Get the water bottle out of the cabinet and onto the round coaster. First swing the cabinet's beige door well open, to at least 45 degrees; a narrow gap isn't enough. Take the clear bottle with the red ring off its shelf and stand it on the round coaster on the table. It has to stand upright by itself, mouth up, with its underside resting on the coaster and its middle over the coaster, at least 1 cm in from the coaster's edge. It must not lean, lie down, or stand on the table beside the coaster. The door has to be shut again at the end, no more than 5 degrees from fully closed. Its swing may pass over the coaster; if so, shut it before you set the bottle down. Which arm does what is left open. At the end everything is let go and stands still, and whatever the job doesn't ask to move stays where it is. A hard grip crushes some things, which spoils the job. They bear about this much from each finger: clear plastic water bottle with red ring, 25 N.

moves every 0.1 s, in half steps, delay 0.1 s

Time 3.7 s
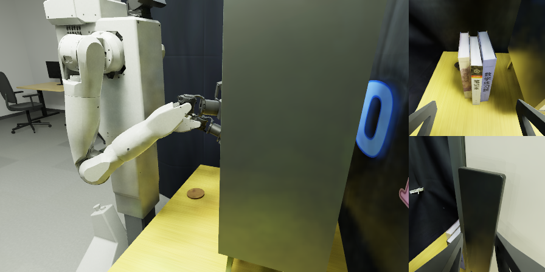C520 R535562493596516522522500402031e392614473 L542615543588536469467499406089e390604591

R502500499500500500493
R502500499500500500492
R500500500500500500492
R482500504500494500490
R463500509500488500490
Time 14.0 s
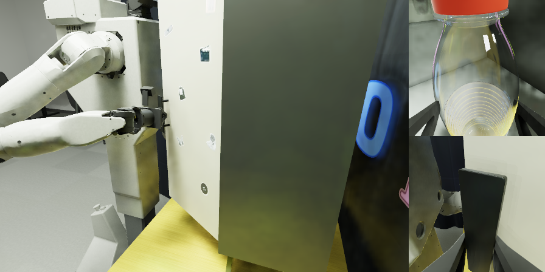C520 R459562476538517591592499462028e333574417 L550579452555521419417500444082e451612568

L497498499500500500495
L497500499500500500492
L497500499500500500492
L499498498500500500492
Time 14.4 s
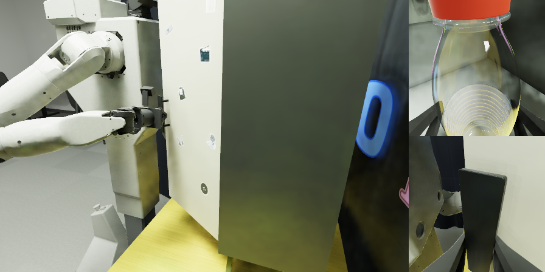C520 R459562476538517591592499462028e333574417 L550579452555521419417501444072e451612568

L499498498500500500492e508498505
L500500500501500502492
L498500501500500500492
L501500502500500500492
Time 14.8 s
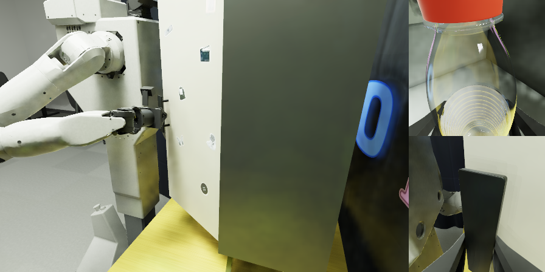C520 R459562476538517591592499462028e333574417 L549579451555520419417500444063e452612568

L500502500501500502492
L501500502500500500495
L500500500500500500495
L500500500500500500506
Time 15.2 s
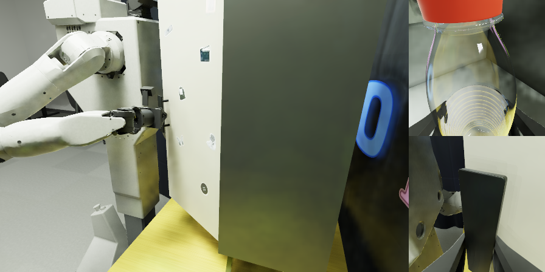C520 R459562476538517591592499462028e333574417 L549579451555521419417500444061e452612568

hold
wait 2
L499496503
L497492503
L486484516
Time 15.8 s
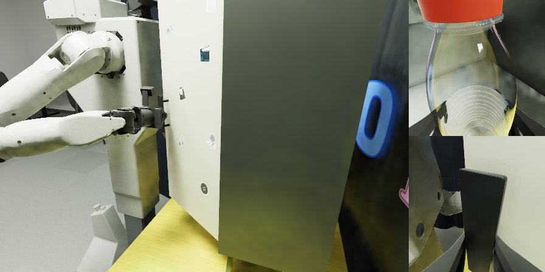C520 R459562476538517591592499462028e333574417 L549579451555521419417500444061e452612568

L477478525
L464480543500504500500
Re502512512 L457492556
Re503514514 L466498546
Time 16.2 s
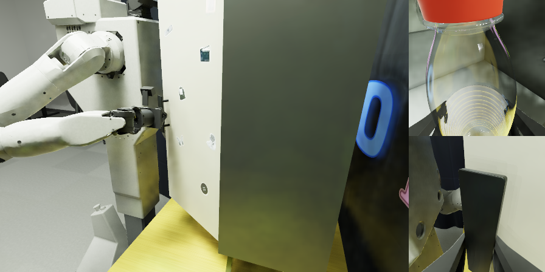C520 R459562476538517591592499462028e333575417 L545574457554520418417501445061e450612572

L466504546500504500500
L460506553501506502500
L456498561500506500500
L460506566
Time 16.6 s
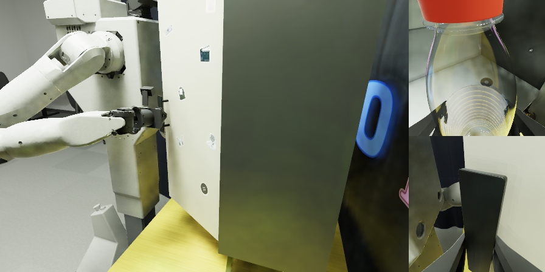C520 R459562476538517591592499462028e333576419 L537573467552520417415500447061e444612583

L459508564501506502500
L459506562500508500500e472486582
Re504512511 L461510563500506500500e473482589
Re504512511 L462516565502506499500
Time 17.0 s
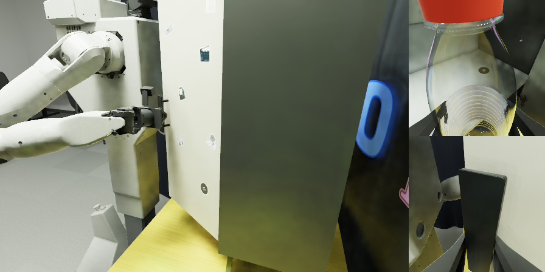C520 R459562476538517591592499462028e333576419 L530574479549520415413500450061e438611597

L463518562502506499500
L461526557500508500500
L464534558500508500500
L465540555503508501500
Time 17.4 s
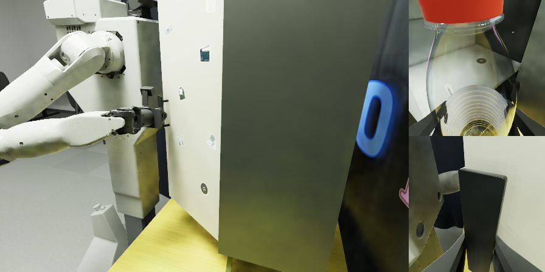C520 R459562476538517591592499462028e333577420 L524577491545519413411501454061e431606613

R509498512500502500490 L466542553503510501500
R519498518500508500490 L466544553501510502500
R523500523500510500490e514526521 L468546554501508502500
R539500531502516499490e523538528 L465554551503508501500
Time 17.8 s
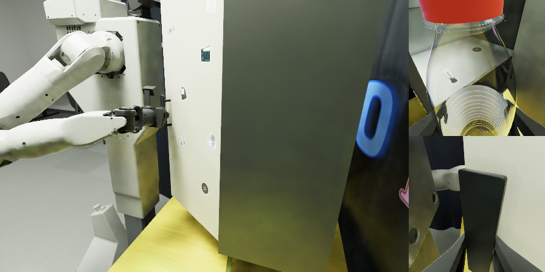C520 R462562478541517589591499458028e334579422 L518584502540520410409501460061e423599627

R555498540502522499490 L464556547503508501500
R559498540500522500490 L468556546501508502500
R562498535500522500490 L468558541501506502500
R565498534500522500490 L469564539501504502500
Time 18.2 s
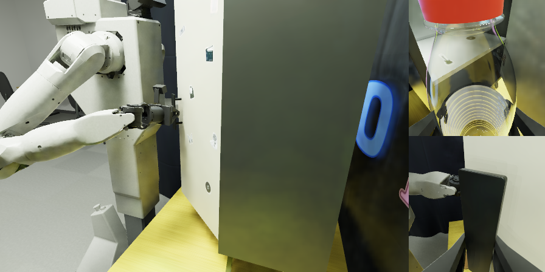C520 R472562485555517582583499444028e340587427 L512593511535519408407501464061e416592637

R564500530502522499490 L468564535501504502500
R565500527502522499490 L470566534503504501500
R570500523500522500490 L471568532
R572500523500524500490 L472566529503504501500
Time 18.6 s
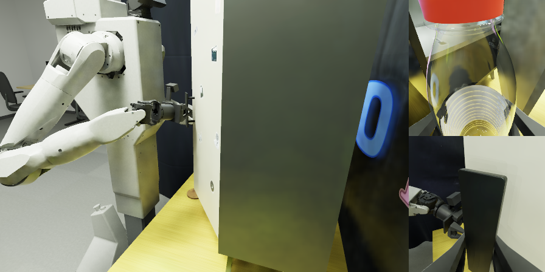C520 R485562491568517572573499431028e350597435 L507605518533519408406501467061e409586642

R573498518502524499490 L470568528
R575500513502524499490 L470568528501504502500
R575500513501524497490 L470566530
R577500508502524499490 L470568530501504502500
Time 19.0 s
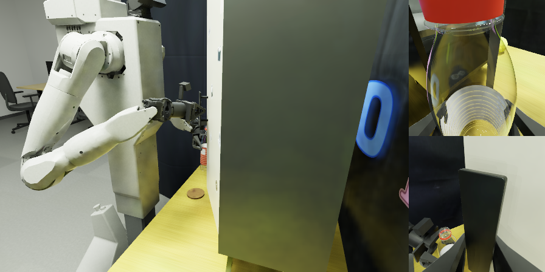C520 R498562494579517559560499420028e361605446 L502618523531520407405501468061e405583644

R580498505500524500490 L468568529
R580500503500524500490 L470568528502504499500
R580498499501526497490 L469566526
R581500494501526497490 L469566526501504502500
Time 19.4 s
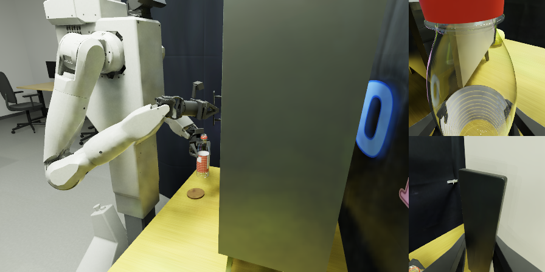C520 R511562496587517547548499412028e372610456 L498629528529520407405501470061e403581645

R578500493502526499490e566514546 L469564526
R551500494500516500490e544508520 L481540518
R543502491500514500490 L484528510
R545502488500514500490 L486522507499504498500
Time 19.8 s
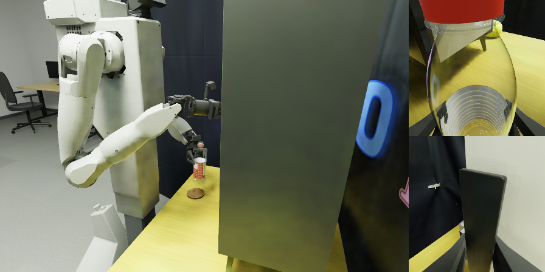C520 R524562495593516533534500406027e384613466 L493641534528521406404500472061e401581645

R547500489500516500490 L484526508
R545502488500514500490 L486526509
R535502491500512500490 L489516506e507496508
R529502492500510500490 L491514503e510496509
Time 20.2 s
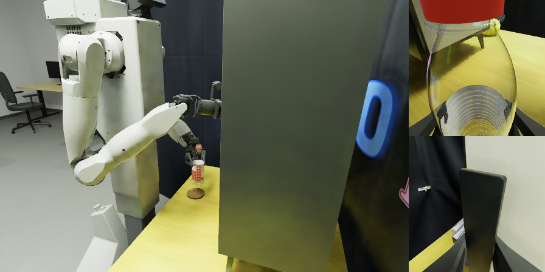C520 R531562494595516526526500404027e389614471 L491645535527521406404501473061e401581645

R524502491500508500490 L493512505
R517504494500506500490 L500506506
R511504496 L499506504
R509502495 L498510505
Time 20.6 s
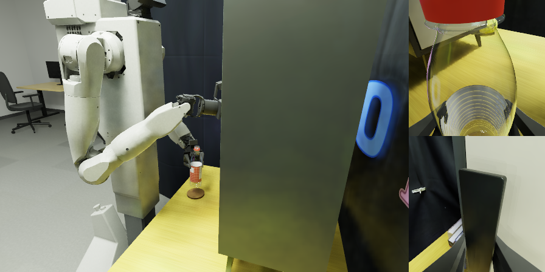C520 R534562493596516523523500403027e391614473 L489647536525521406403500474061e402580645

R507502495 L496514506
R507504495 L496512506e511498507
R505502496 L499506503e511498507
R503502497
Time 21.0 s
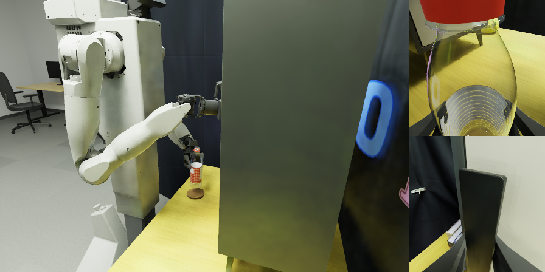C520 R534562493596516522523500403027e392614473 L488649537526521406404500473061e402580646

hold
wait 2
L500508500
L500518500
L500528500
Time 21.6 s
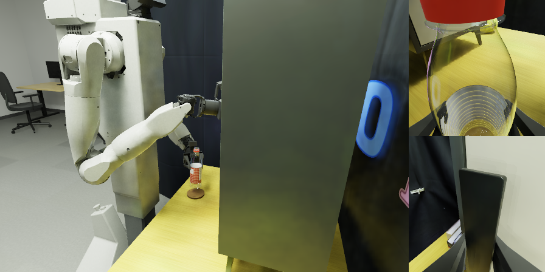C520 R535562493596516522522500403027e392614473 L488650537526521406404501474061e403580646

L499528498
L497526497
L497518497e512506498
L497516497e513504500
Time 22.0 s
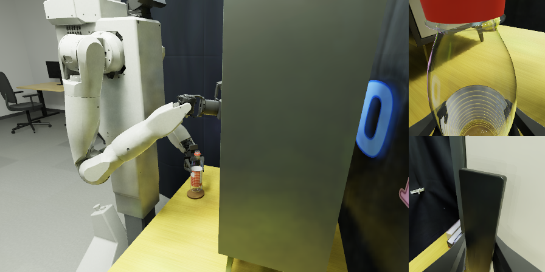C520 R535562493596515522522500403027e392614473 L489655538527521406404501473061e404582644

L497514499
L501516502
L500512500
L501510497
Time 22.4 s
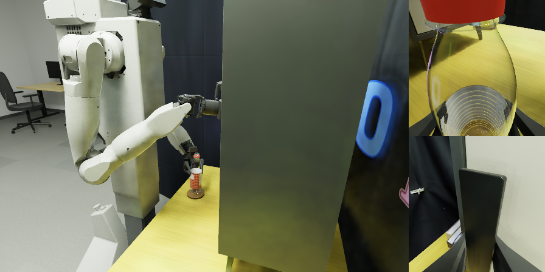C520 R535562493596515522522500403027e392614473 L489658538526521406404500473061e405583644

L499510496
L497508497
L495504498
L496502499
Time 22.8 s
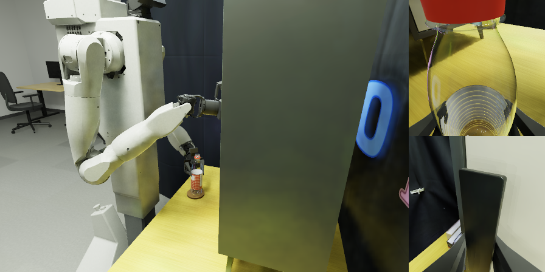C520 R535562493596515522522500403027e392614473 L489660538526521406404501473061e406584643

L497500497
L497500497
L497502497
L497502499
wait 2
R500500500498500501522 L498500501500502500529
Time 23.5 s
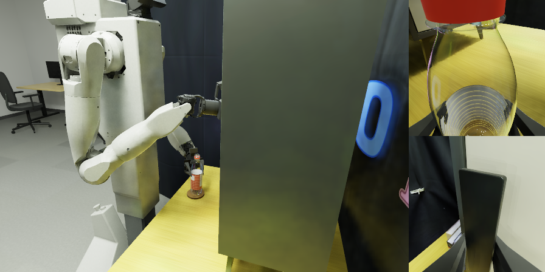C520 R535562493596515522522500403027e392614473 L489660537526521406404501473061e406584643

R500500500498500501522 L498500501500502500529
R499500503500498500515 L500500500500500500518
R499500504
hold
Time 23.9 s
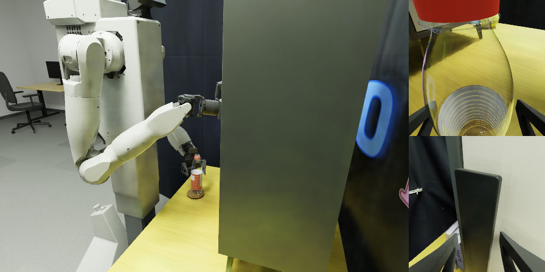C520 R535562492597516521521500402047e392614473 L488660537526521406404501474089e405584643

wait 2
R493498498 L498496511
R484498497 L495492521
R466496495500496500500 L490482542
R454494491 L484478557
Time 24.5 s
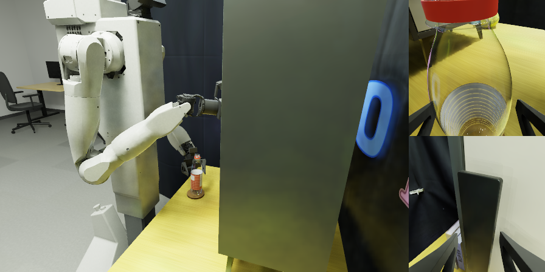C520 R533561492596515522522500402047e391614473 L488659539526520406404501473089e405583644

R464498488 L483484547
R469500492501496502500 L481488537
R473498495 L486486531e510466533
R474496492 L486484526e514468533
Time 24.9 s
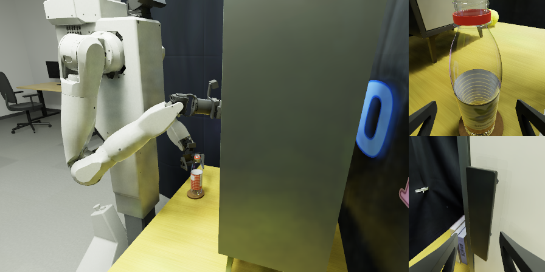C520 R527560491596515524524500403047e385613470 L486656548526521406404501474089e405576651

R477498496 L493488528
R482500496498498501500 L493490522
R486500497e487498481 L497490514
R488500496 L496492512
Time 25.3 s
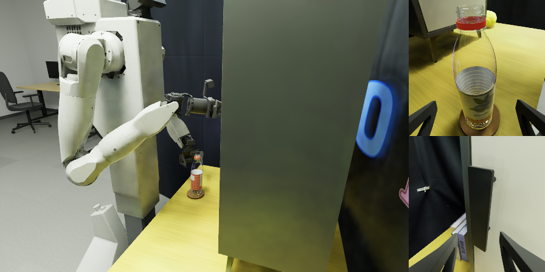C520 R523560490596515525525500403047e382613469 L484654553525521406403501475089e406571655

R488498496 L497492514e515482518
R486498497 L497492514e518478521
R488498496 L499492515
R492500496 L498494507
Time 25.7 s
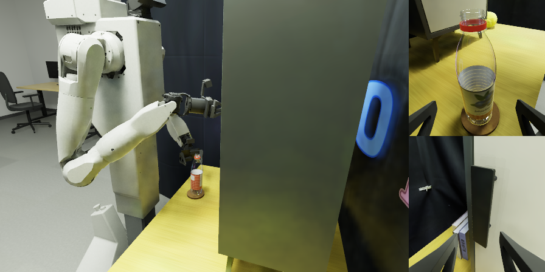C520 R521559490595516526526499404047e380613467 L484653556525521406403501474089e408568658

R497500497 L496496501
L497496499
L499496498
L499496498
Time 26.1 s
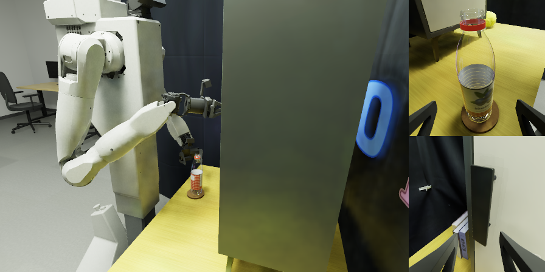C520 R520559490595516526526499403047e380613467 L484653557525521406403501475089e409567659

L501496497
hold
hold
hold
hold
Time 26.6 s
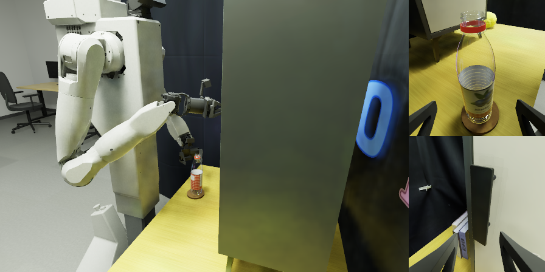C520 R520559490595516526526499403047e379613467 L484653557525521406403501474089e409567659

hold
hold
hold
hold
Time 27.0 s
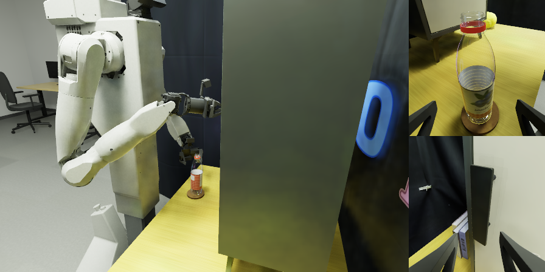C520 R520559490595516526526499403047e379613467 L484653557525521406403501474089e408567659

hold
hold
hold
hold
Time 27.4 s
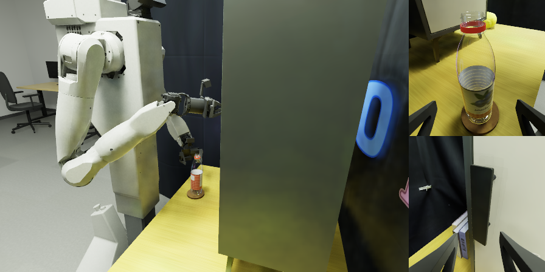C520 R520559490595516526526499403047e379613467 L484653556525521406403501474089e408567659

done
